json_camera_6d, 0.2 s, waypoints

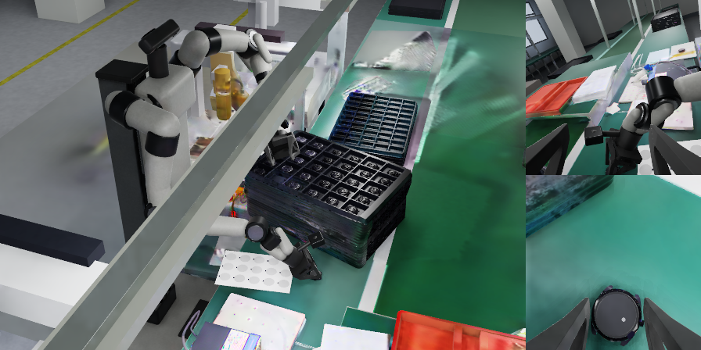R 161 295 1873, 69 49 53, 23 55 -80, 41. L 57 -47 1873, 0 57 -82, -94 28 20, 59. Camera 1327, 0 -83 -56
{"right": {"position": [0.161, 0.295, 1.873], "rotation": [0.685, -0.678, -0.268, 0.230, 0.550, -0.803], "gripper": 0.041}, "left": {"position": [0.057, -0.047, 1.873], "rotation": [-0.346, -0.773, -0.531, -0.938, 0.285, 0.197], "gripper": 0.059}}

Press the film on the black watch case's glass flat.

{"right": {"position": [0.175, 0.284, 1.861], "rotation": [0.685, -0.678, -0.269, 0.224, 0.547, -0.807], "gripper": 0.041}, "left": {"position": [0.057, -0.048, 1.873], "rotation": [-0.342, -0.772, -0.536, -0.940, 0.278, 0.198], "gripper": 0.060}}
